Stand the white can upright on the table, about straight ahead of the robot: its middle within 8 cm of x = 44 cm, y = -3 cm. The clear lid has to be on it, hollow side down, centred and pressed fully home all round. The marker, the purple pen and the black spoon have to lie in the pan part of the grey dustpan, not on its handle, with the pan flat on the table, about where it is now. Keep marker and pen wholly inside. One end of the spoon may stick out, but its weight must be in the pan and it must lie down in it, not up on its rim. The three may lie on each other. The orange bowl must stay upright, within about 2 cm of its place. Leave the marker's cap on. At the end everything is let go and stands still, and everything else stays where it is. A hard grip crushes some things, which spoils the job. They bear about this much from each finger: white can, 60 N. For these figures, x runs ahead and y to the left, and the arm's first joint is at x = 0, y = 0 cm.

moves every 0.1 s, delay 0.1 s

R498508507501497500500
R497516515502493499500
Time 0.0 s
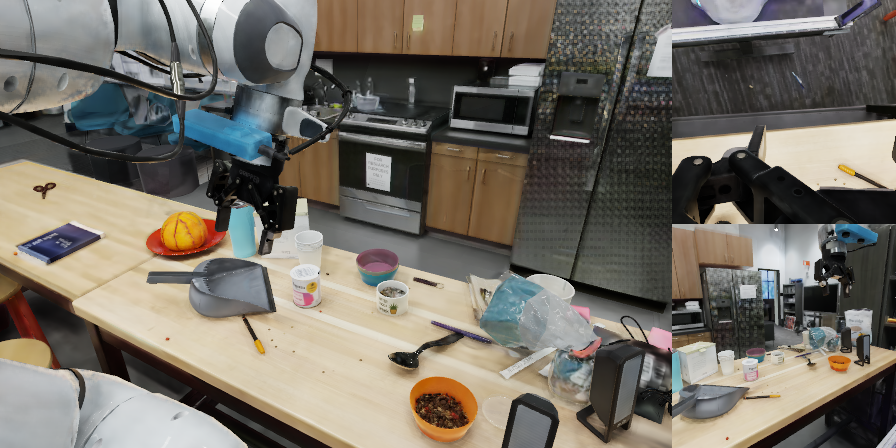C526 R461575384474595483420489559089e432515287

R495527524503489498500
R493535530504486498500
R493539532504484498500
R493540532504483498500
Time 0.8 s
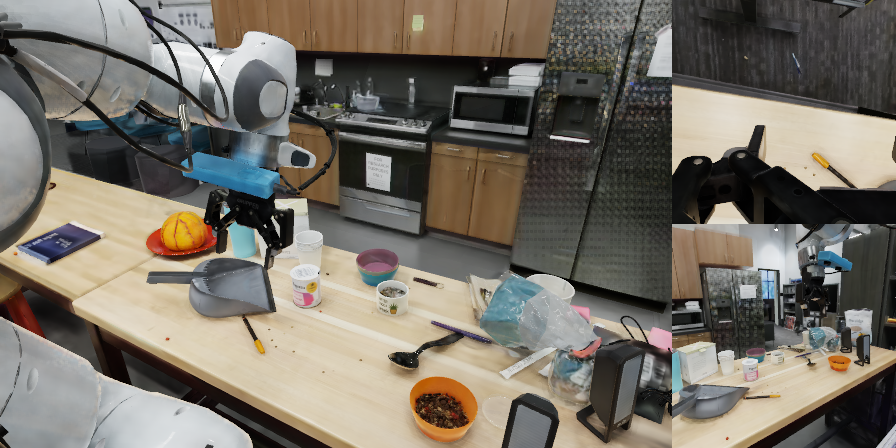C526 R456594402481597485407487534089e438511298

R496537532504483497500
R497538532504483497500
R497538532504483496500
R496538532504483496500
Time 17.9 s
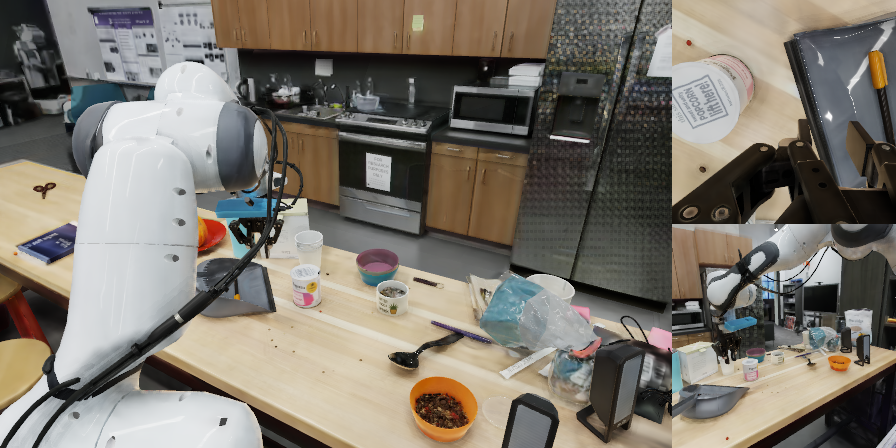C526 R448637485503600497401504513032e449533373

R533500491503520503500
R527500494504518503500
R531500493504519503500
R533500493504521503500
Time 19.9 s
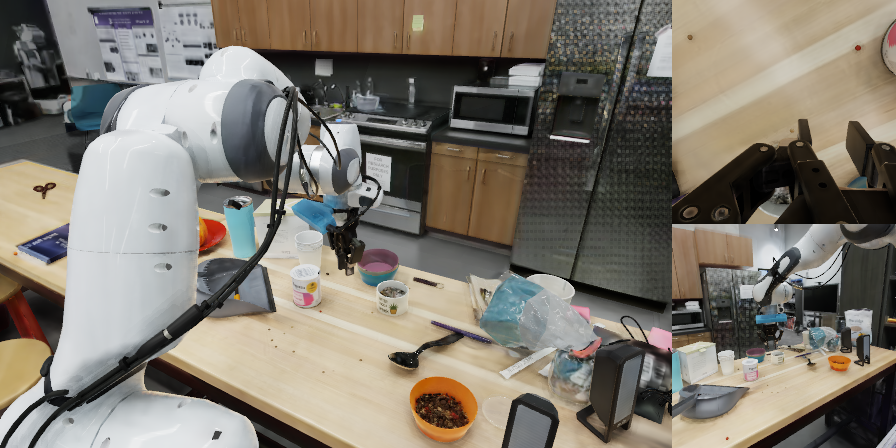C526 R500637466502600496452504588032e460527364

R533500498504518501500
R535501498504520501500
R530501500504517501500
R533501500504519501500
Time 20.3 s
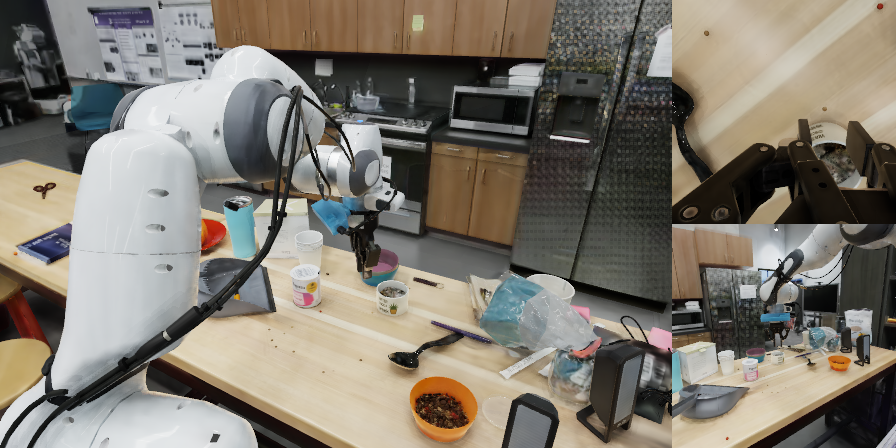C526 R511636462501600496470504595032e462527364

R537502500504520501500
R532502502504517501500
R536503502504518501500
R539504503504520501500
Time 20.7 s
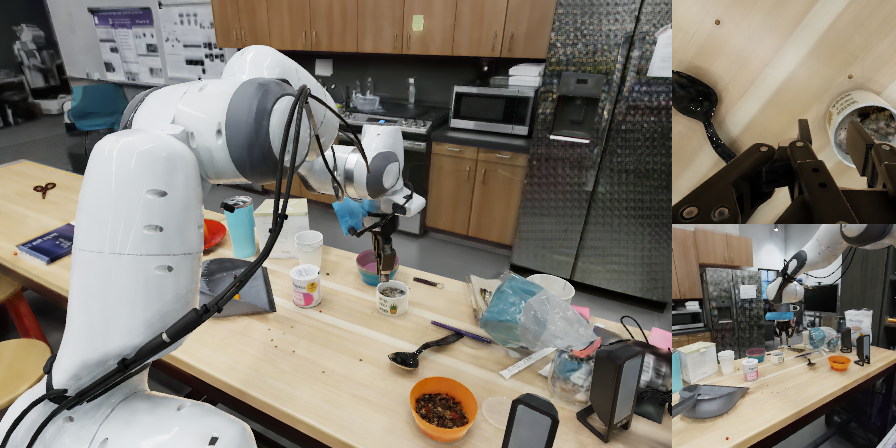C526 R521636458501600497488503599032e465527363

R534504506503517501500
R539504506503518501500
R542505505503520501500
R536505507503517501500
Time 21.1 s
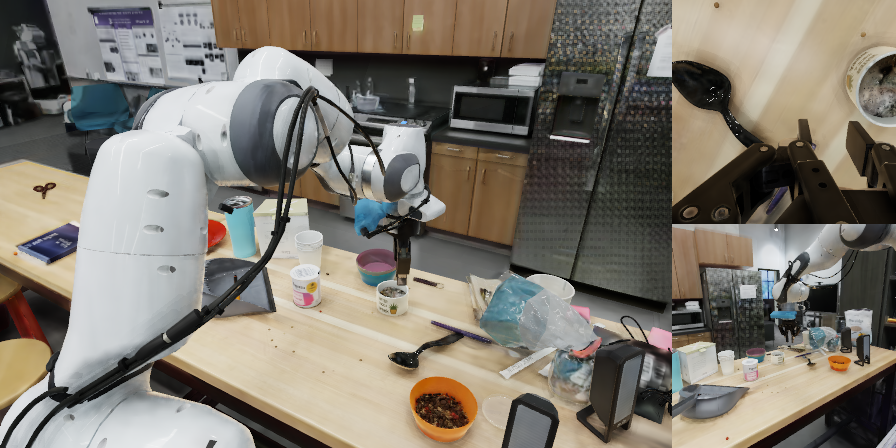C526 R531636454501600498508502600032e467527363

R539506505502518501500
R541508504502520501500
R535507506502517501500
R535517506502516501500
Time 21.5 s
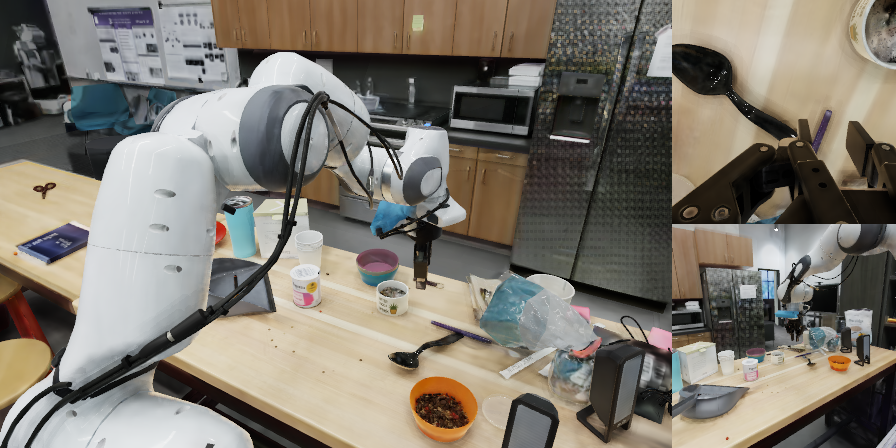C526 R542636451501600498527501596032e470529364

R534526506502515502500
R533532507501515502500
R526526510502510501500
R519527514502506500500
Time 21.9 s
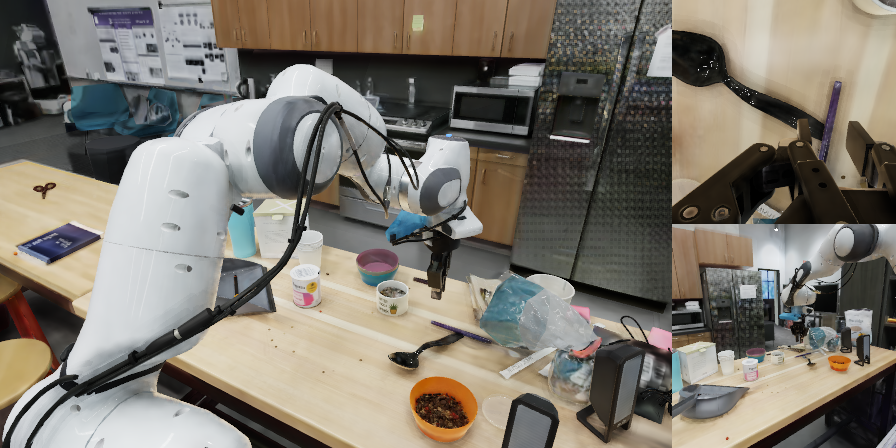C526 R551642447500600498542502591032e474533366

R513526517503503500500
R510526518503502500500
R510525518503501499500
R510522517504501499500
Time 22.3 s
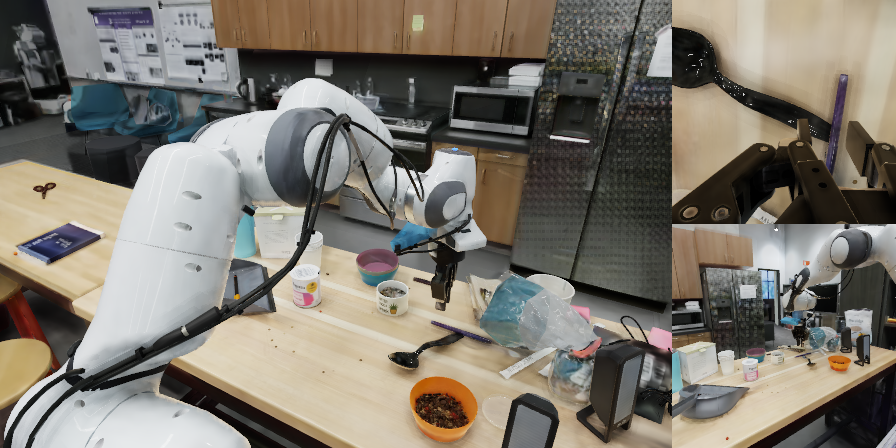C526 R553649446499600496546504588032e476537369

R510519517504501499500
R509516517504501500500
R509515517504500500500
R510515517504500500500
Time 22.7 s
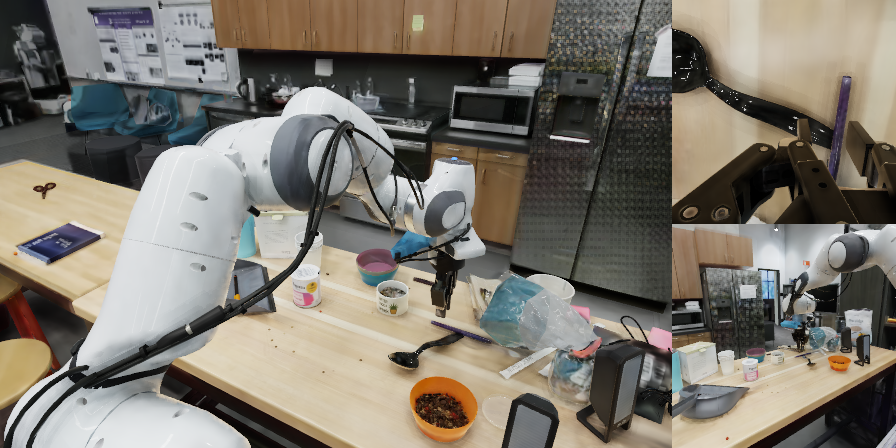C526 R553653446499600496547504588032e477539371

R510515517504500499500
R509513517504500499500
R508511517504500500500
R507508517504500500500
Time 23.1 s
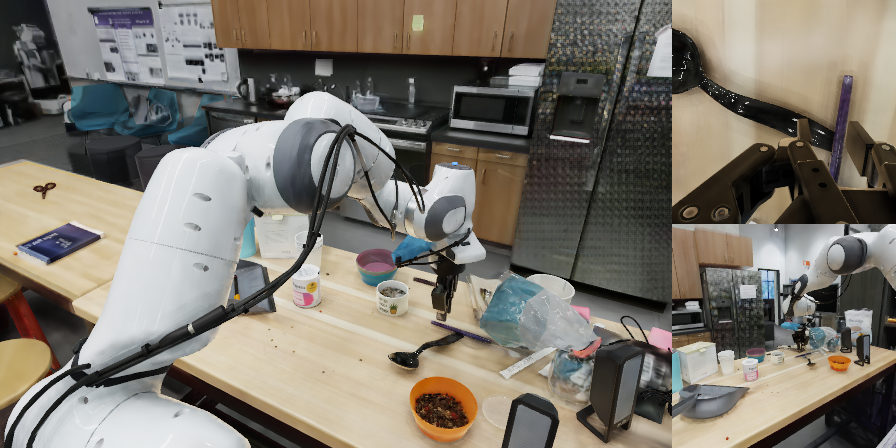C526 R554655446500600496548504588032e477540371

R507507517505500500500
R507506517504500500500
R507506516504500500500
R506506514503499500500
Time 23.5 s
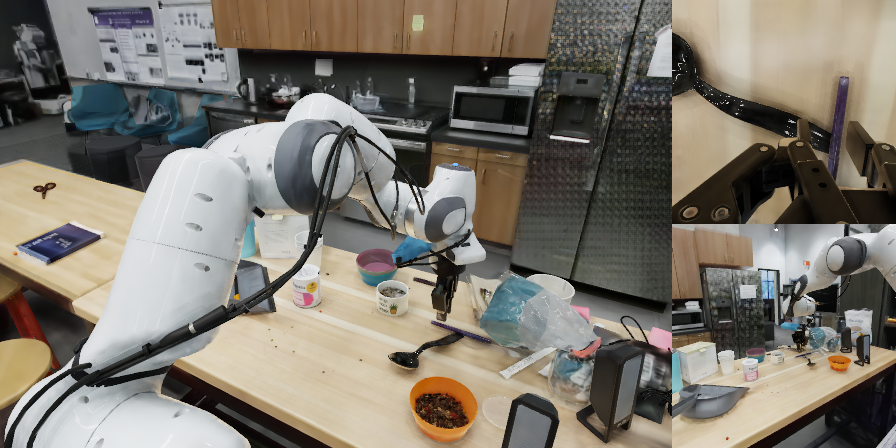C526 R554655448500600497548503587032e477540372

R505505510
R503503506
R501501502
hold
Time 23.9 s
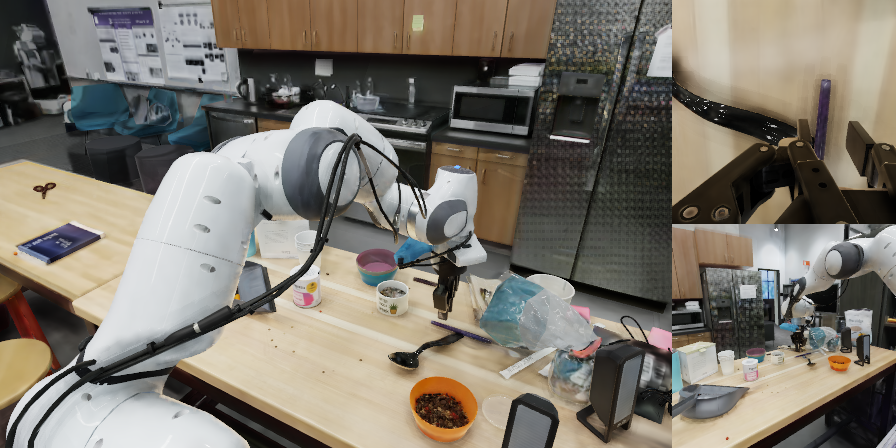C526 R556657451500600499548501587032e479543373

R499498499
R499498499
R498498498
R498499498
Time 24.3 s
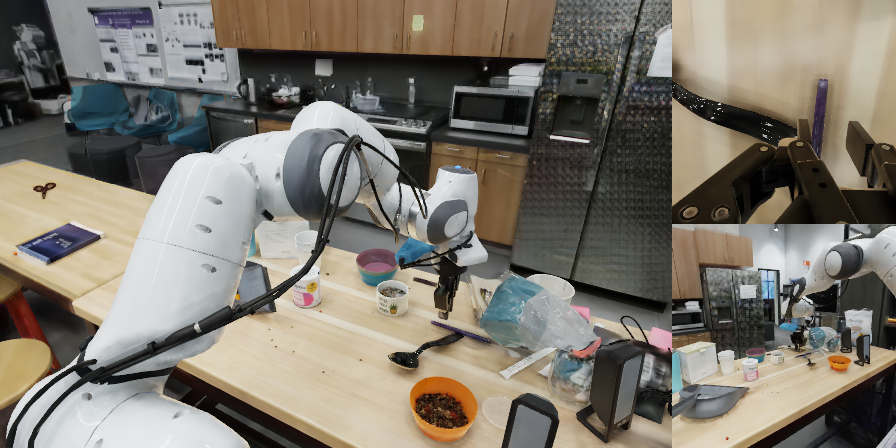C526 R556657451500600500547500588032e479543373

R498499498
R498499498
R498499498
R498499498
R498499498
R498499498
R498499498
R498499498
R498499498
R498499498
R499499499
hold
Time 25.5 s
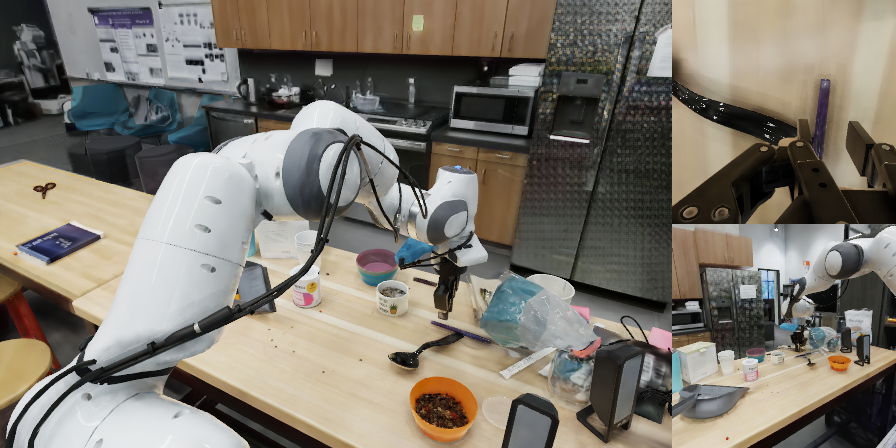C526 R556657451500600499547501588032e479543373

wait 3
R500508501
R501515502500501500500
R502520503
R504521505
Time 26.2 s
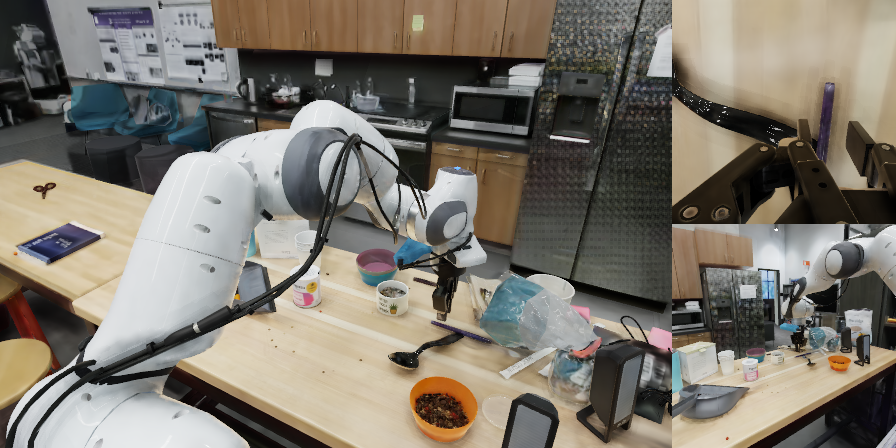C526 R554658450499600499548501588032e479543373

R505522505
R506520505
R506518504
R507517504
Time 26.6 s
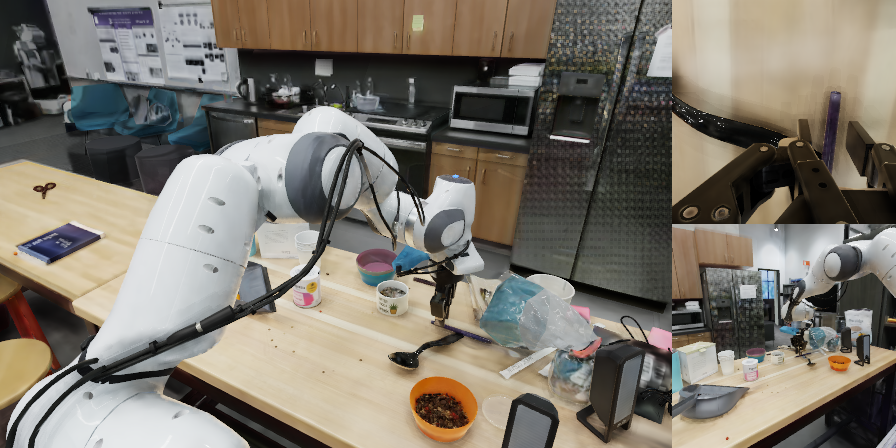C526 R554662450499600499548502588032e479544374

R506516504
R506516504
R506513504
R507510504
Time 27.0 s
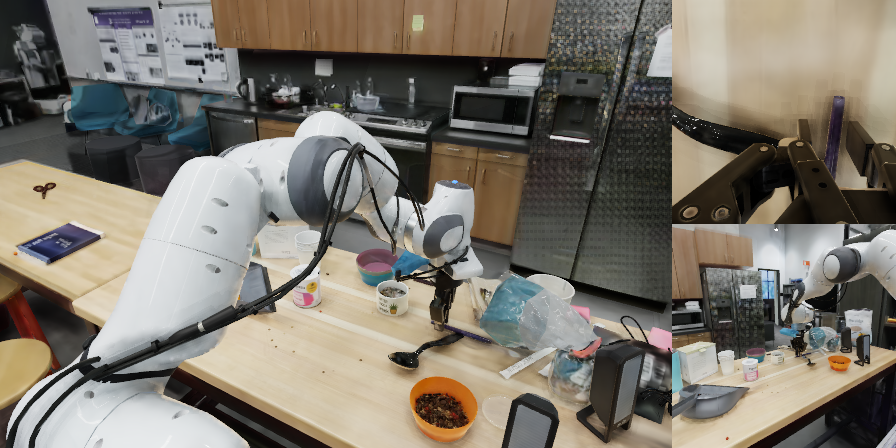C526 R554665450499600499548502588032e480546375

R507508504
R507507504
R507507504
R506507504
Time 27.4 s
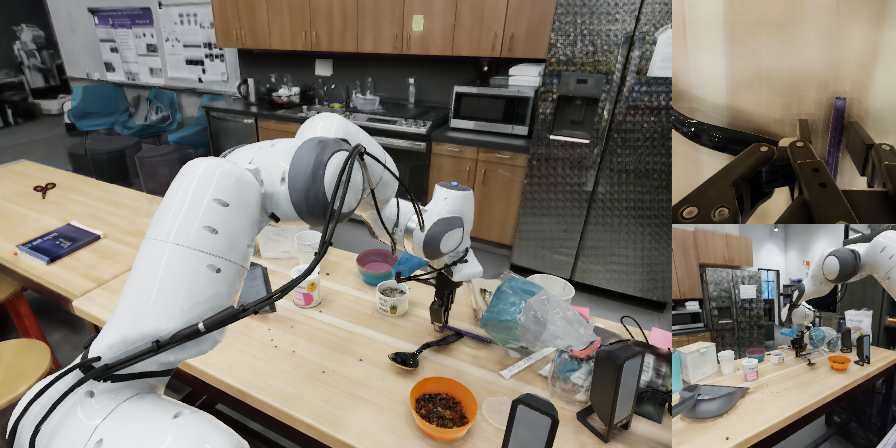C526 R554666450499600499548502588032e480546375

R506506504
R505505504
R504502504
R502500503
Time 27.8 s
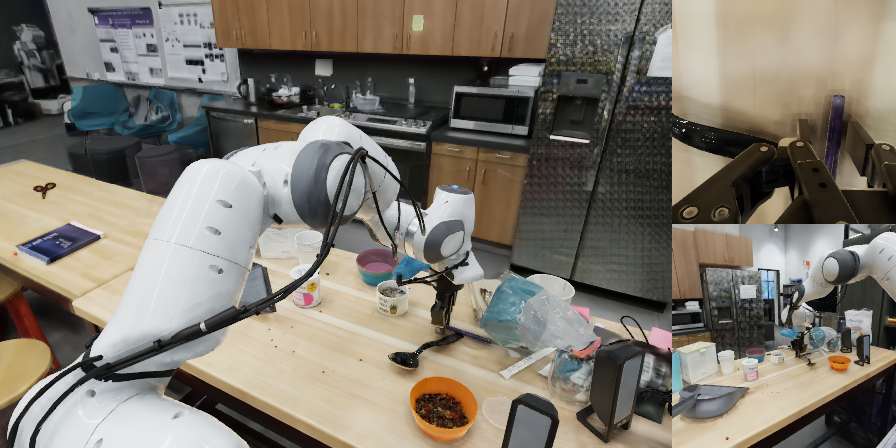C526 R555667450499600499548501588032e480547375

R501499502
hold
hold
hold
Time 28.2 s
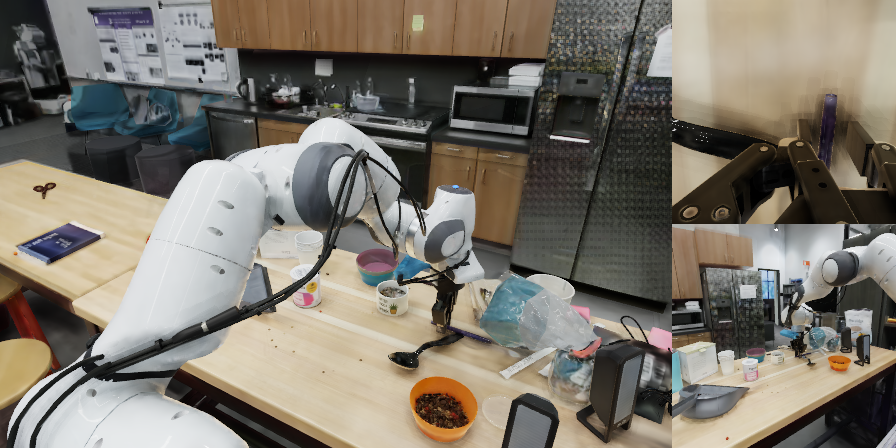C526 R556667451500600500548500588032e481548376

hold
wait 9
R499500499500501500468
R499500499500501500468
R499500499500501500471
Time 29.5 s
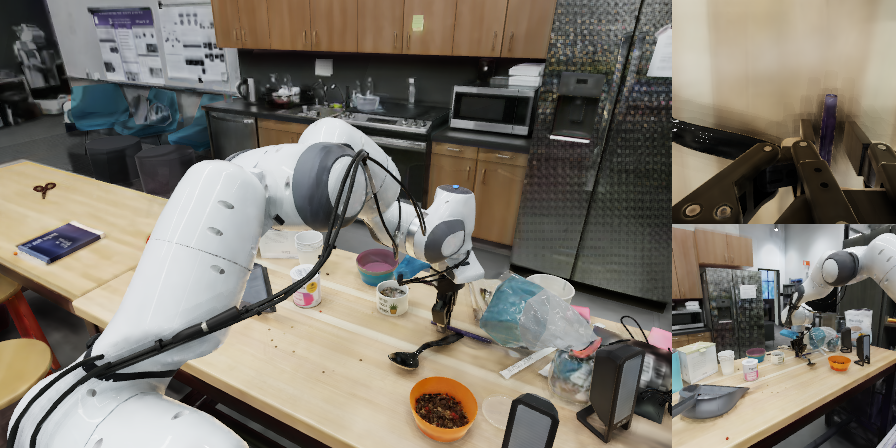C526 R556667451500600500548500588023e481548376

R499500499500501500482
R500500499500500500491
R500500499500500500491
R500500499500500500491
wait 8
R504489498
R509478496
R501464499500492500491
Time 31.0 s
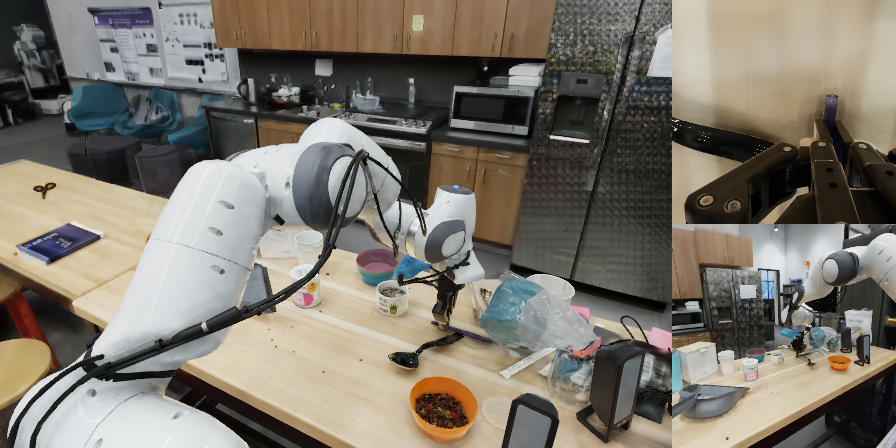C526 R556667451500600500549500587009e480547375

R491452503500484500491
R475456508499478499491
R462465510499475499491
R464479507498480499491
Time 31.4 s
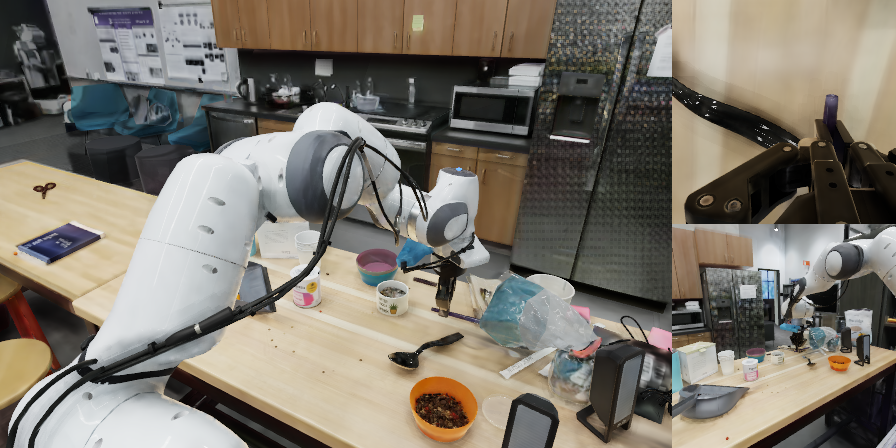C526 R554657453499600501537499593009e479543373

R461487506498479498491
R461490506498477498491
R469491504498481498491
R467488507499480497491
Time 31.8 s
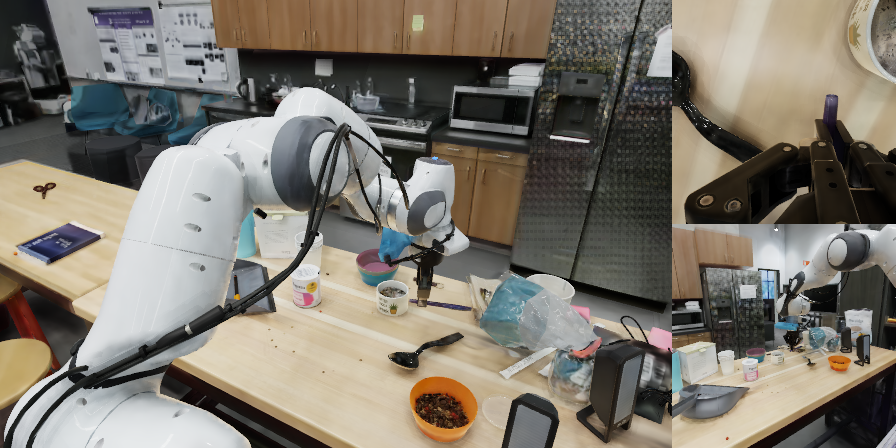C526 R540653456497600500514500599009e474538371

R466486508500478497491
R472487507500481497491
R469487508500480497491
R467487509501478496491
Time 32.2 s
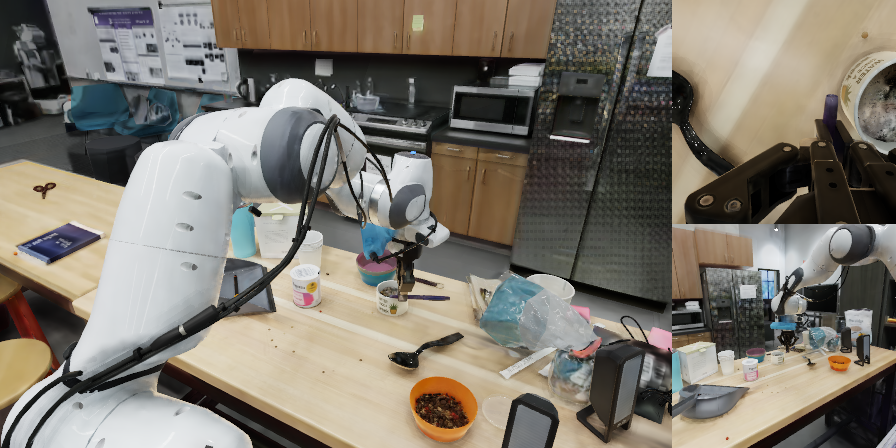C526 R529651459497600499496500600009e471535370

R473489508501481496491
R470488509501480496491
R467487510501478496491
R474489509501481496491
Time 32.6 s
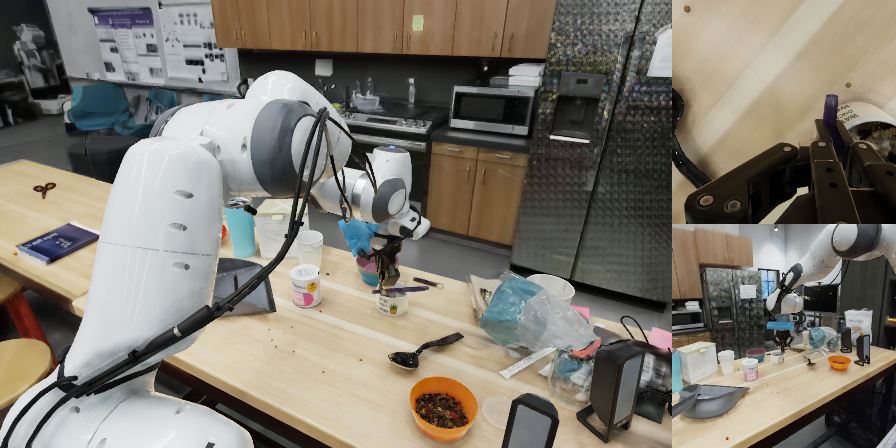C526 R519648462497600499476500597009e468532368

R471488510501480496491
R469488511501478496491
R475489509501481496491
R471488510501480496491
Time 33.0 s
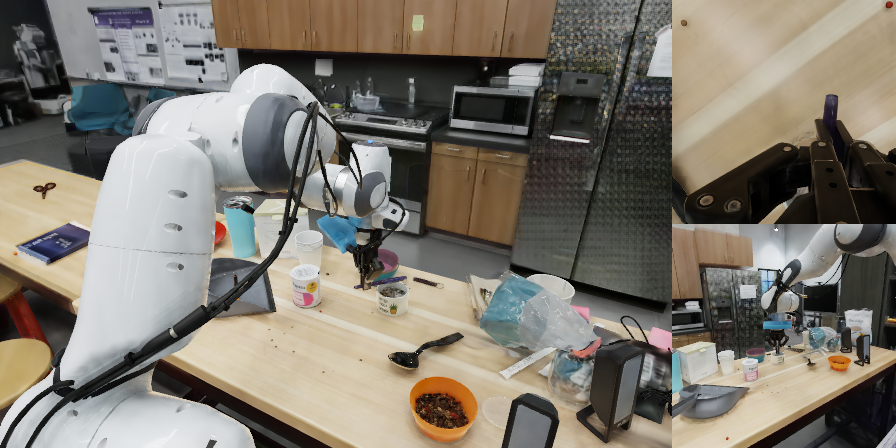C526 R509646465497600499459500591009e465530367

R469488511501478497491
R475489509501482497491
R472488510501480497491
R469488511501478496491
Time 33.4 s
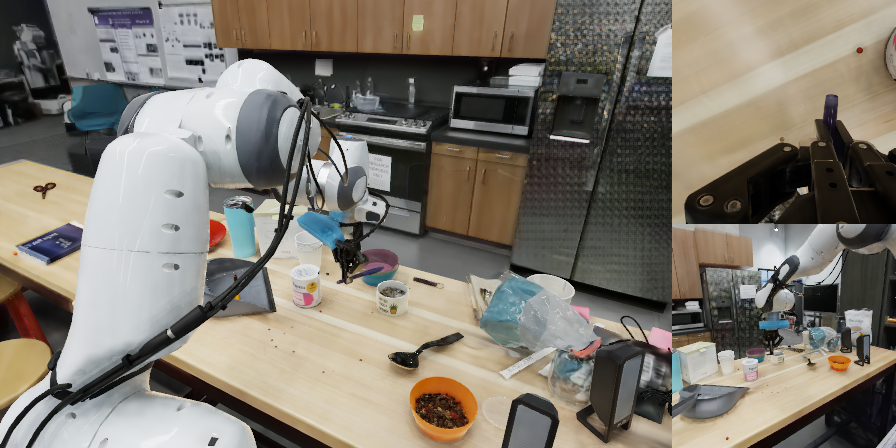C526 R498644469497600500441498581009e462529366

R475489509500482496491
R471488509500481496491
R469488510500478497491
R475489508500481497491
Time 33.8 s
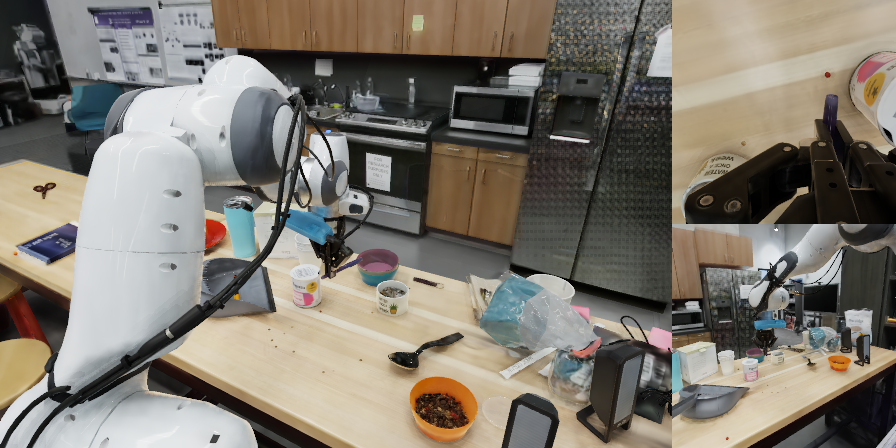C526 R487642472497600500426498567009e460528366

R472488509500480497491
R470487510500479497491
R476488509499482497491
R473487511499481497491
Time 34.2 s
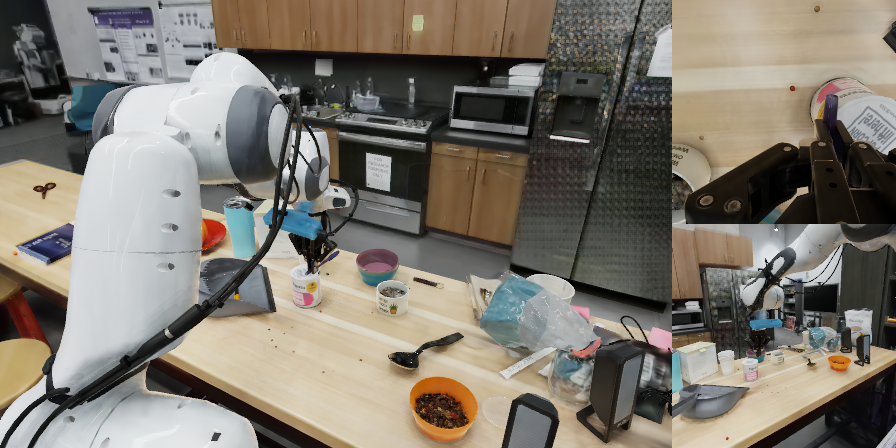C526 R477640474497600500416497554009e458528366

R470486513500478496491
R476487513500482496491
R473487514500481497491
R470486515500479497491
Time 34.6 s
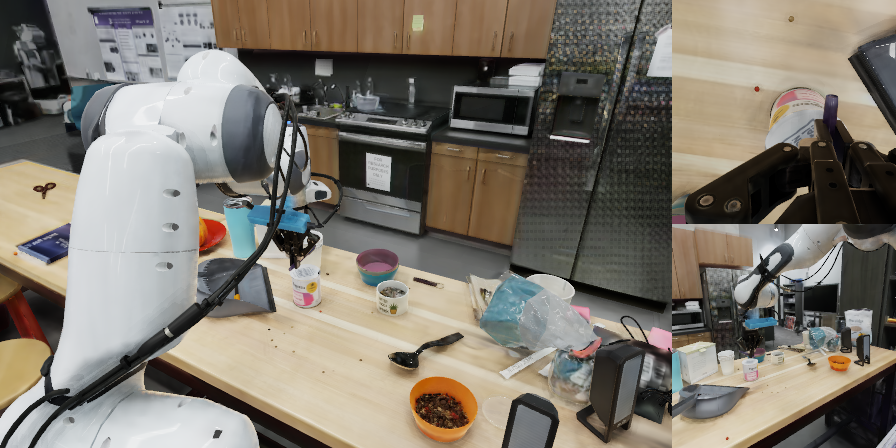C526 R465638477497600500406497535009e455527366

R477488514500482497491
R474488516500480497491
R471489518500478496491
R477491517500482496491
